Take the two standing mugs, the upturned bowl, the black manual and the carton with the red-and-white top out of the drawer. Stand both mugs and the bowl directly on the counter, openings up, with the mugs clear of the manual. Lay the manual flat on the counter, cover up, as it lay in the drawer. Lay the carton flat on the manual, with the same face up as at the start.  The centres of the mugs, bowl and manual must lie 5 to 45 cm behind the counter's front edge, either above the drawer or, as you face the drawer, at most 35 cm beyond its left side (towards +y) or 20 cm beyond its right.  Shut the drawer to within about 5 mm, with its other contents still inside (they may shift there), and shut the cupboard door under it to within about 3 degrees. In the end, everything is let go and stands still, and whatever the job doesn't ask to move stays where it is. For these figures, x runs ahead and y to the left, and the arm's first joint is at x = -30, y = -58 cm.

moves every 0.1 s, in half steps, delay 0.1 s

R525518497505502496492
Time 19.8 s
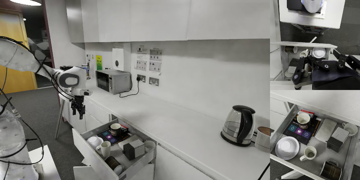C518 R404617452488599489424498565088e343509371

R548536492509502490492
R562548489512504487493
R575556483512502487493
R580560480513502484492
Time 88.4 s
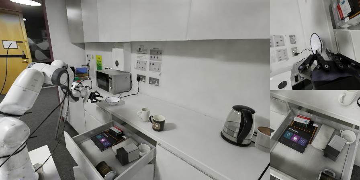C518 R420625562584545532459589483035e374535439

R492464381500510500500
R493472407499510503500
R491472409499508503500
R488472411500508504500
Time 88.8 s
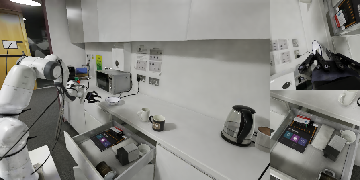C518 R420620549585544530459590484035e371526430

R487470402501508504500
R488476423501506504500
R487472420501506504500
R487472415502506506500
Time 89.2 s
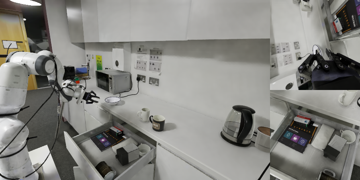C518 R419617537585543529459590485035e367519421

R486468407502506506500
R490472427501506504500
R492474422501506508500
R492478417501508515500
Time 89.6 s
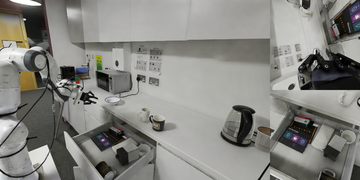C518 R418614525585544528458590487035e363514412

R495480408503510518500
R497478429501508515500
R502486426501510521500
R505496423500510528500
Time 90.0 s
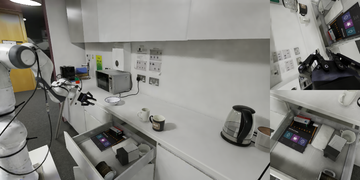C518 R418614513582551525450586490035e358510402

R509500428501510530500
R517506427499510537507
R520512428498512541507
R523520431499512548508
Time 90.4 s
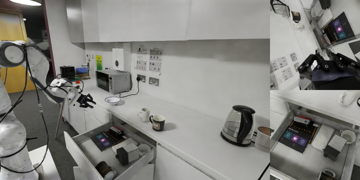C518 R420617501573565520434575495042e355508394

R525524437501512549500
R525526441501512549505
R526528443501510549500
R524528446502510551500
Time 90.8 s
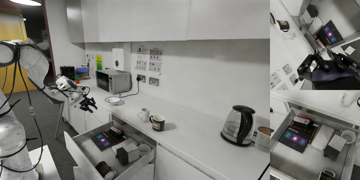C518 R423623490555582515417556502047e355508389

R525530448502508551500
R526530450502508551505
R522532451501508549505
R519532454502506551507
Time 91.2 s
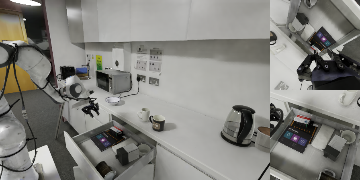C518 R428629479533594512406532511052e357508386

R518534457502506551500
R519540454500506551505
R520544456499506554500
R523556464496506553505
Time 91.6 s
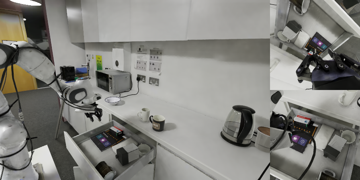C518 R431635468510599513402507519057e361508386

R526562473495506549500
R525554493495502538500
R524566508492500529500
R523576517488500524500
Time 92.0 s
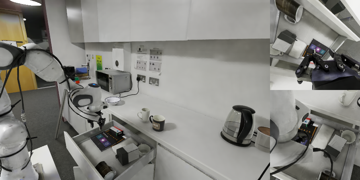C518 R433644460491599512404489525060e367509392

R524588519485500523500
R523570521489498517500
R524574525489498515500
R523578528487498511500
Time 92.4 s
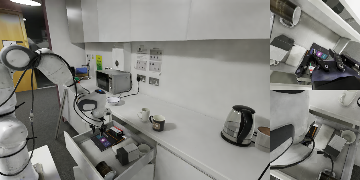C518 R435655458485599505406484529060e374513402

R522584530486498509500
R520572531488498509500
R518568536490498508500
R519560538492500507500
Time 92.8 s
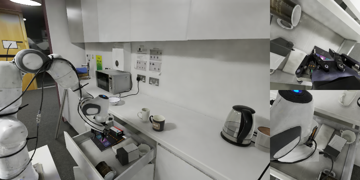C518 R436666457482598498406484530060e379517411

R517554539493500505500
R516548537495502504500
R514542537495502504500
R514536537
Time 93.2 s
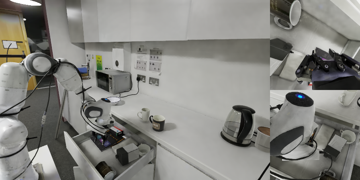C518 R437672458481598494406484531060e383521417

R514532537
R512530536499500503500
R512530536
R512530536499500503500
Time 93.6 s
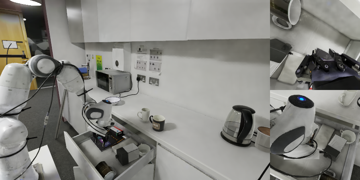C518 R437675458481598492407484532060e384523420

R511526534
R511520534
R511516534
R511512534
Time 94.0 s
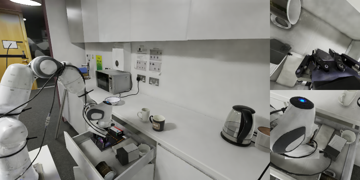C518 R437677458480598491407484532060e385525422

R509510535
R507510529
R505508519
R501504508
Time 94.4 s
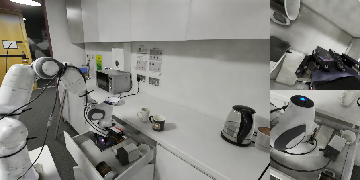C518 R439678462481598492407484532060e386526423

hold
R495496498
R495494498
R497494497
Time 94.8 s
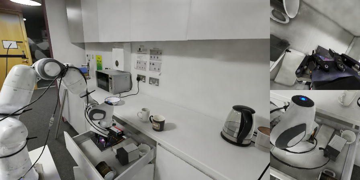C518 R439679463480598492407484533060e387528424

R499494496
R499494496
R499494496
R500494496
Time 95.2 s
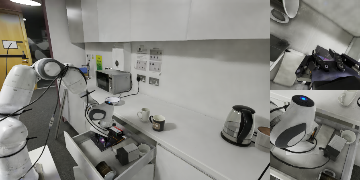C518 R439679463480598491407483532060e387528424

R499494496
R499494498
R497496499
R497496499
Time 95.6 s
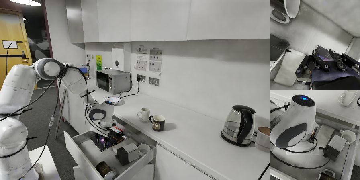C518 R439678462480598492407483532060e387527424

R497498499
R497500497
R497502497
R497502497
R497502497
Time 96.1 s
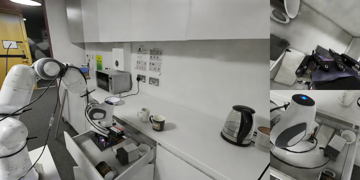C518 R439678462479598492407483532060e386527424

hold
hold
hold
hold
